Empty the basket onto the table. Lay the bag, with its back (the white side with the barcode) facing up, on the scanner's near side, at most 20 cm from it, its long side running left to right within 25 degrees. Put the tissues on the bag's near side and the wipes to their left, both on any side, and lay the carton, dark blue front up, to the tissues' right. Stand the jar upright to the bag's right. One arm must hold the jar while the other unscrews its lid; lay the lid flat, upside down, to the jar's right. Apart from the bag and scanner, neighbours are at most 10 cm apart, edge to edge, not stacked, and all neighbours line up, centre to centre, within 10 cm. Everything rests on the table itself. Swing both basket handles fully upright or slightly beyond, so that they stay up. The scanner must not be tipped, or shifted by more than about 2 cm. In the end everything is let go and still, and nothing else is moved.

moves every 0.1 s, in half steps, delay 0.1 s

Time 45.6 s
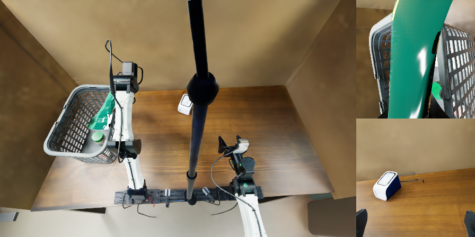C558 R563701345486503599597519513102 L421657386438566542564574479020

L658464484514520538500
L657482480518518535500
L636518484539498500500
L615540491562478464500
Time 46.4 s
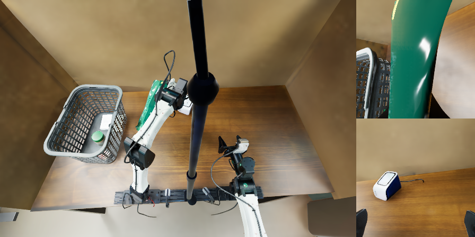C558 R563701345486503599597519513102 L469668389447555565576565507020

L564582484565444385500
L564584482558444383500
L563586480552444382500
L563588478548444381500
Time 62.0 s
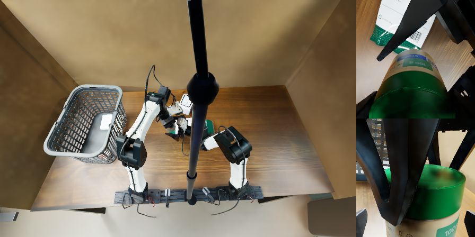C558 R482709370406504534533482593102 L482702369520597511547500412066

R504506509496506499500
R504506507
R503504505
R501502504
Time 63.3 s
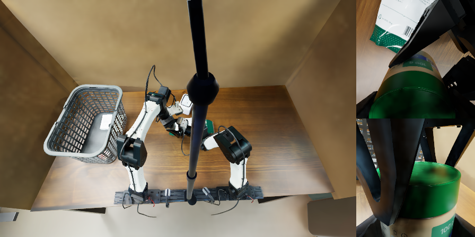C558 R483710371407505537535484592065 L482702369520597511547500412066

R502500500500500500460
hold
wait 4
L500498500492452493490
L498498500483404489490
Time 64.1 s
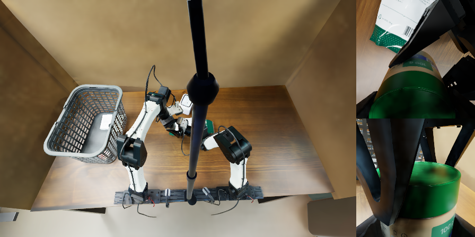C558 R483710371407505537535484592065 L482702369520597511548500412066

L498498500476364485490
L500496500473344481490
L500496500471334480490
L500494500473332479490
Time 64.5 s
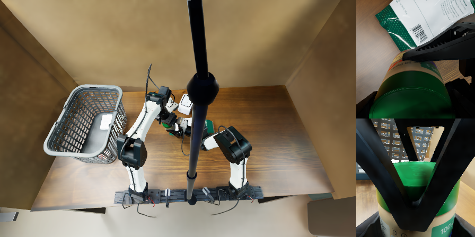C558 R482710371407505536535485593065 L481702369518598512588489455066

L502494500473330479490
L504492499473330479490
L506492499472332477490
L508490500472332477490
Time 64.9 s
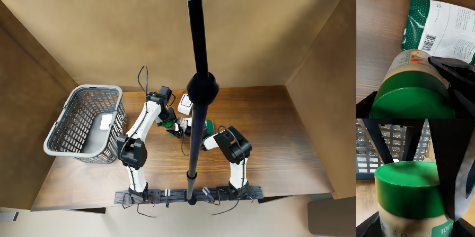C558 R482710371407505536535484593065 L481702370515598513592481536066

L506474501480378482490
L506460499489426488490
L504450499496464493490
L503446497501482494490
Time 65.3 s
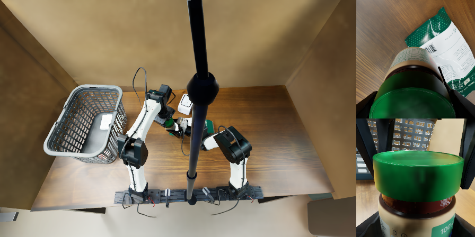C558 R483710371407505536535484592065 L480699369513598512556483581066

L506462501501490494490
L506480507503494495490
R497500497 L506494507
R497500497 L503496505
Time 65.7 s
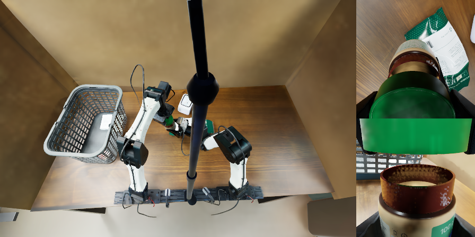C558 R483710371407505537536484592065 L480693369514598513552482584066

L503496503
L503496503
L503496503
L501496504
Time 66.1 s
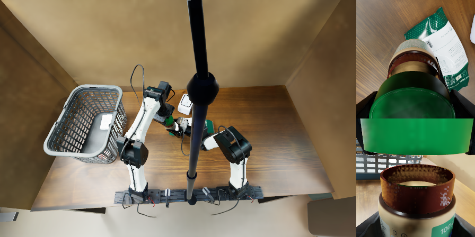C558 R483710371407505537536484592065 L480693369514598512551482584066

hold
hold
hold
hold
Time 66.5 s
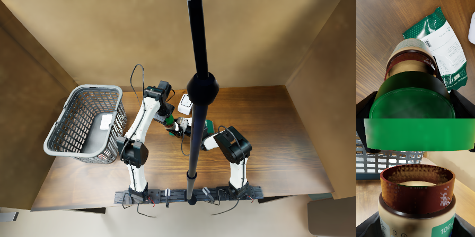C558 R483710371407505537536484592065 L481693369515598513551481584066

R530498487
R560498476
R597500485500504500490
R618486507502510502490
R621486527501514504490 L521504504511516483490
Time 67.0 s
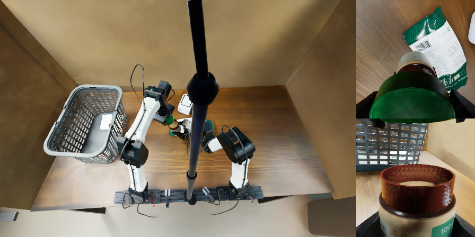C558 R493714370408508539538487592065 L481693369515598513551481584066

R616494536498516502490 L541506509521532465490
R613500539497516503490 L551508497529548457490
R612504543495518503490 L553496482535556453490
R610510543492520502490 L550488477541560454490
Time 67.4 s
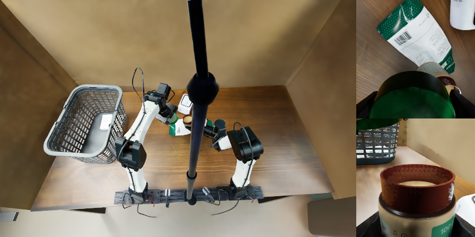C558 R514714378414508551550489586065 L488696373533592522557462573066

R608516546490520502490 L550488475544562458490
R611522547489520505490 L545492472547562461490
R612522553491520504490 L542494468550560465490
R612520555493522506490 L539492463554558468490
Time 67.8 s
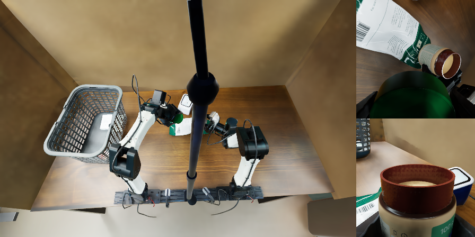C558 R534717386422511562562493578065 L496695374560574531561433542066

R612518553495522505490 L536490459557558469490
R612522551495520507490 L531488456559556473490
R614524551495520507490 L527488453564554476490
R606536546498518509490 L522488450567552479490
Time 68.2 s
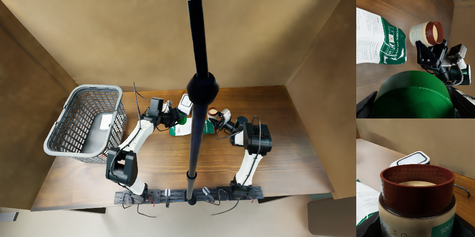C558 R554722395432512572573498569065 L503695372579551533554416502066

R599546540502516508490 L517488447569550481490
R559560524502508508490 L512488444572546484490
R524568509502502508490 L509490441573544486490
R502556502502498508490 L507490437573540488490
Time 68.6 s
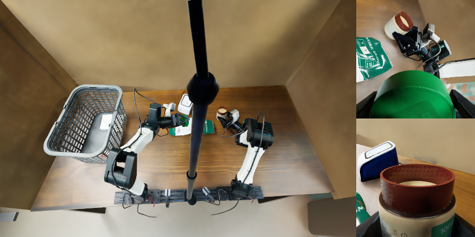C558 R568731401439509579579499561065 L507694367591530529540419458066

R500546502500498508490 L503490438576536490490
R501524504 L500492434578534491490
R503508505 L498494435578530493490
R503506503498500502514 L496496433579528495490
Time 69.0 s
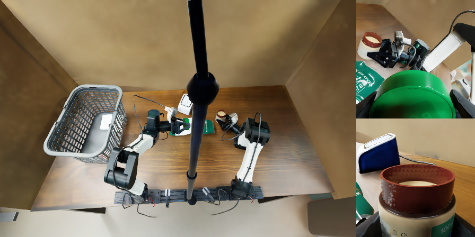C558 R568738400439506579579500562065 L508691361597512521524442422066

R503506503498500502507 L494500434579524495490
R503506503498500502505 L491502432579522495490
R502506502 L491510432577518497490
R502506500498500502531 L492520453549512499490
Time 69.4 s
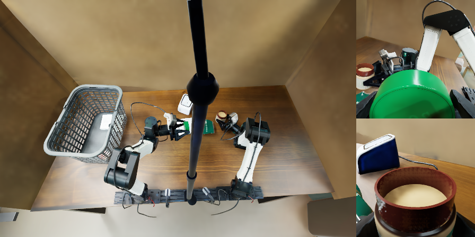C558 R568738401438506579579500562071 L508688353599498512511483402066

R502504500498500500531 L494522471523508503490
R502504500498500500514 L494520483509504502490
L493516485
L493514487
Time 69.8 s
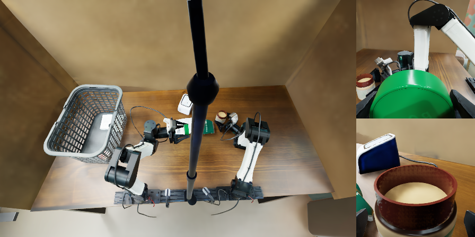C558 R568738401438506578579501562101 L508688349600496507507498400066

L494516489
L494510493
L495504497
L496500499
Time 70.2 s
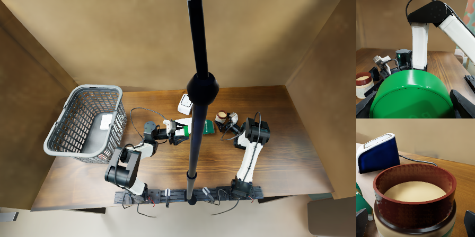C558 R568738401438506578579501562101 L508690348600497506506498400066

hold
hold
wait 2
R503464495497500497500
R506428490492500492500
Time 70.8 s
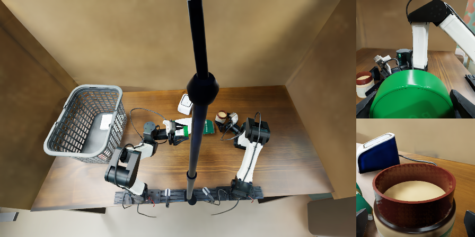C558 R568739401438507578579503562101 L507690348600497507507499400066

R514376489495500485500
R518338488503500477500
R491330459495496495500
R464334430483494518500
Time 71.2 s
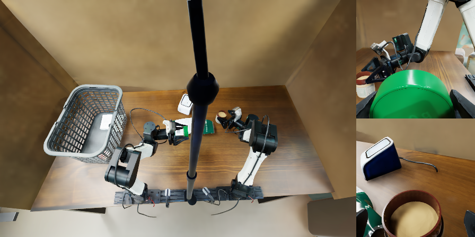C558 R570725399439521576579512560101 L507690348600497507507499400066

R430364397466488550500
R402398372446484580500
R385434359425476594500
R376450353412470601500
